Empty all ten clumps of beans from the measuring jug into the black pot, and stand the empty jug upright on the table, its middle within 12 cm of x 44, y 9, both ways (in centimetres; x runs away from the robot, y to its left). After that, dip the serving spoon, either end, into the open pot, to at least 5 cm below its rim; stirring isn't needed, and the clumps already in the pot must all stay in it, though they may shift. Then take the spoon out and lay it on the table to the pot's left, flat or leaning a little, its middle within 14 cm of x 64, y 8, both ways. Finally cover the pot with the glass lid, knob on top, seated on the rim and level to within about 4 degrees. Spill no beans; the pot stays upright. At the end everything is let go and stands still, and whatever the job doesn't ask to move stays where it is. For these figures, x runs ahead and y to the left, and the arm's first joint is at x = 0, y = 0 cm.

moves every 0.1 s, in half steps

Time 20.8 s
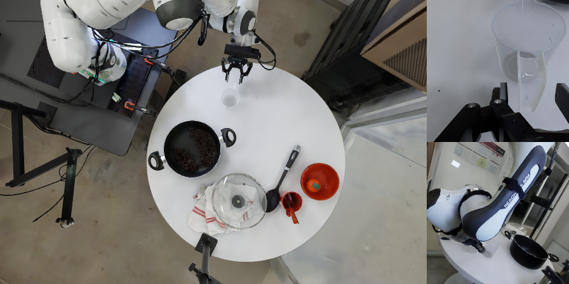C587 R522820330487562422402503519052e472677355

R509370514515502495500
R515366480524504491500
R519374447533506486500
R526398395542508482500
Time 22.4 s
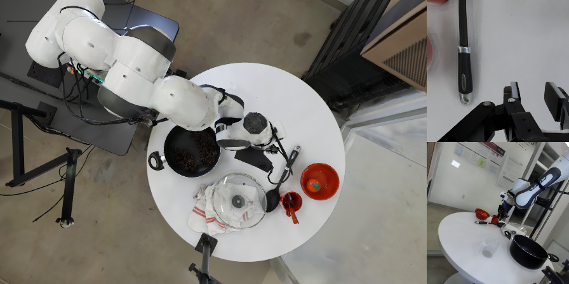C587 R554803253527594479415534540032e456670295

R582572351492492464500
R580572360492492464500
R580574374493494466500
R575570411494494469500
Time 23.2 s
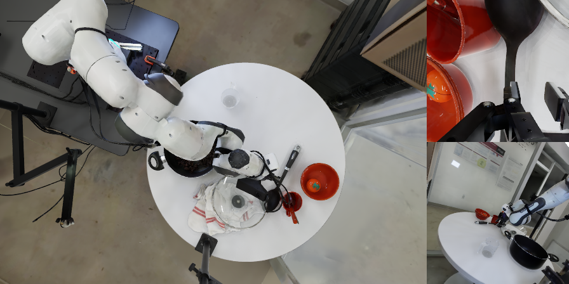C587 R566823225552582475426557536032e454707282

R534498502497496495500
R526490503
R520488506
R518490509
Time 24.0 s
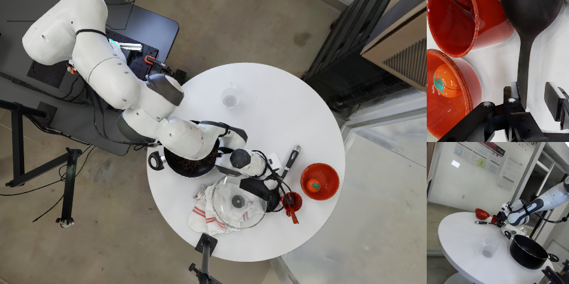C587 R570822226555580475428560534032e455710283

hold
hold
hold
hold
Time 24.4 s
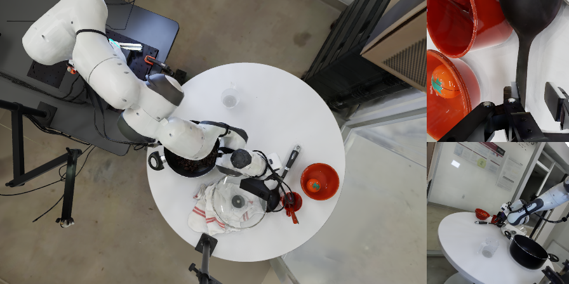C587 R570822226554581475427559534032e455710283

hold
hold
R507508497500498500500
R514516493500494500500
R524526489
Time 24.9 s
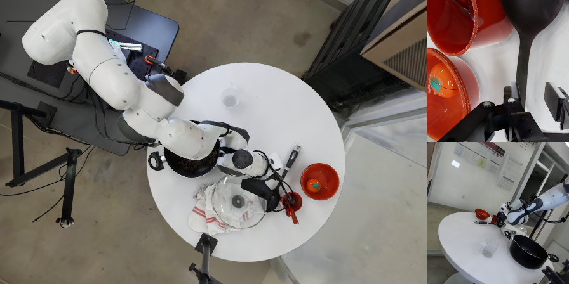C587 R571823226553581476426558533032e455712283

R525534484
R524538480
R524538480
R522534481
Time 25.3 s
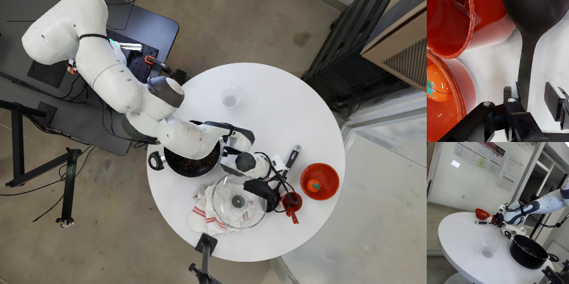C587 R574827225553582478425558532032e454720284

R522528481
R521524483
R520522486
R517518490
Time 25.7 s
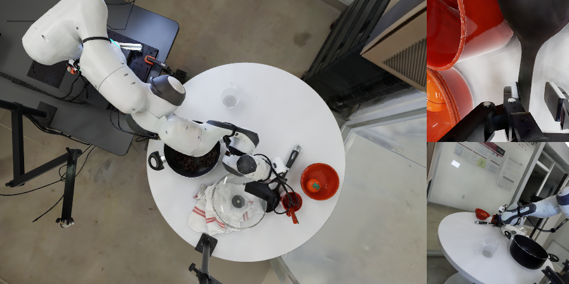C587 R576832223554582479425558533032e454731289

R515514495
R513510498494498501500
R509506500494498501500
R506502499494498501500
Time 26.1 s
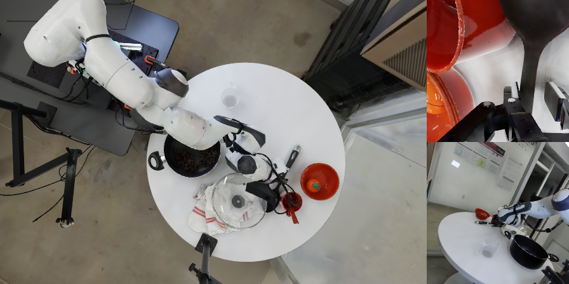C587 R577833223555581479426559534032e456735294

R501502497
R497504493495500503468
R496502491495500503468
R497504495496500502471
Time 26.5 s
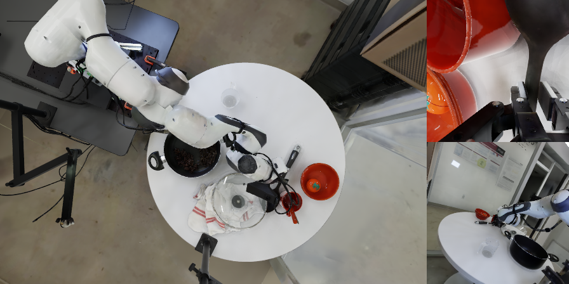C587 R578832222555581477426559532019e457736295

R497508504498500501481
R496514506501500502486
R494514507501500502486
R495512504501500502486
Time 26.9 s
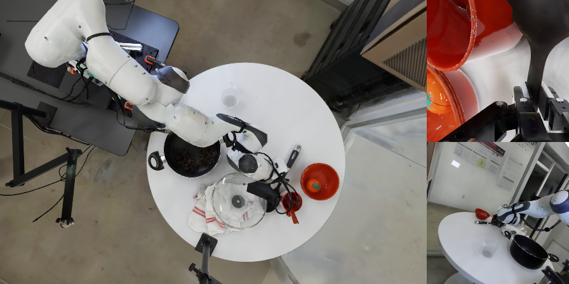C587 R578832222554581476426559532014e457736296

R493512503
R493512503
R493512503
R493510503
R492510506
R491508509e500474482
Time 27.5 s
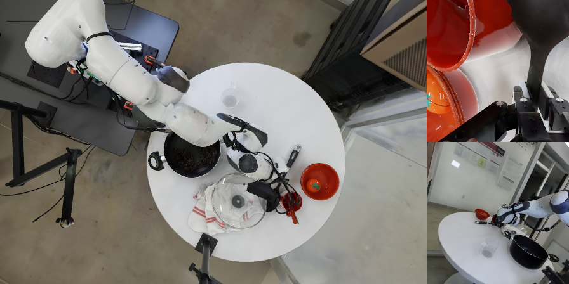C587 R578832222555580476426560532014e457736296

R488504512
R486502518
R486500527
R488498536505498506490
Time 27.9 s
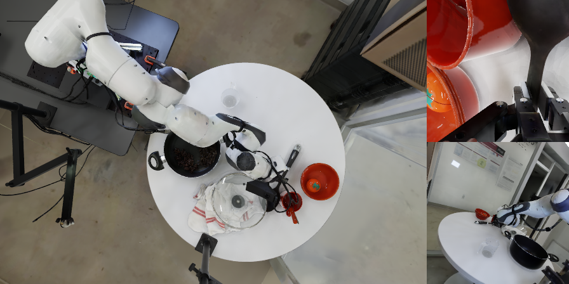C587 R578832223556579475428562531014e458734295

R496494553505498506490
R503492567505498506490
R515488588505498506490
R525484603505498506490
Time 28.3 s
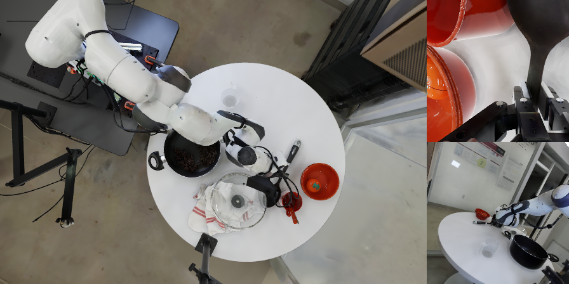C587 R579832229556579475427561531014e459729294

R520460608509498509490
R500500500500500500490
R500500500
R499500494
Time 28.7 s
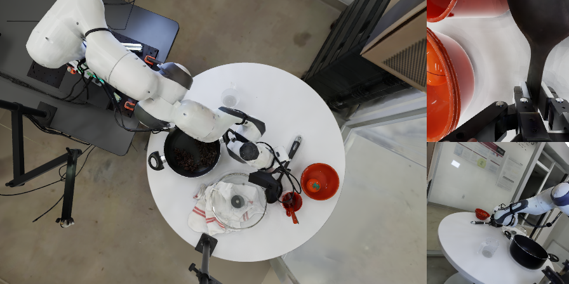C587 R580832232556579475427561530013e461727296

R499500494
R499500494
R498500496
R498500496
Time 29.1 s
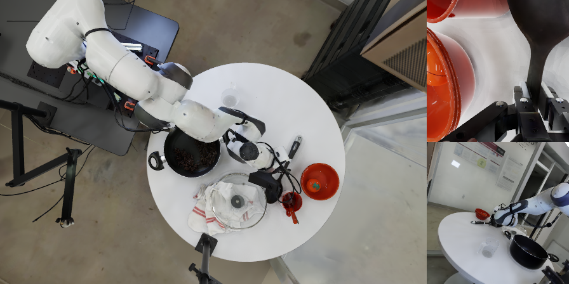C587 R580832232556579475427561530013e461728296

R498500496
R499496498
R502492499
R504488503
R506482504501500502490
R510476511
R513468518502500504490
R519462526
R523454534504500505490
R521442541507502506490
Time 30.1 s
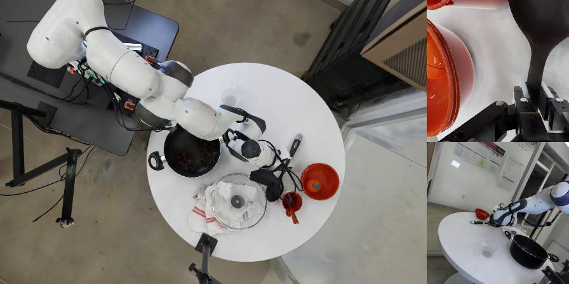C587 R581832234555580475426560529013e462727297

R520430542510502506490
R512410543512502507490
R506392541515502508490
R488368541520502510490
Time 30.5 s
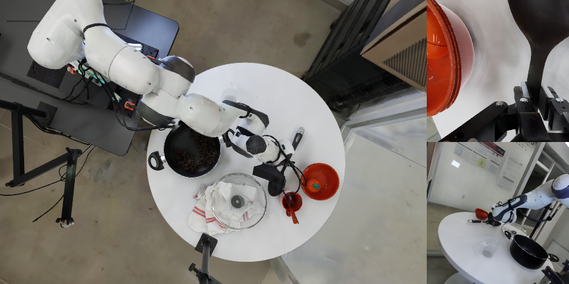C587 R583830241552582479424557531013e465720297

R472352544524502513490
R456342547527502516490
R444338551528500518490
R447356547523500516490
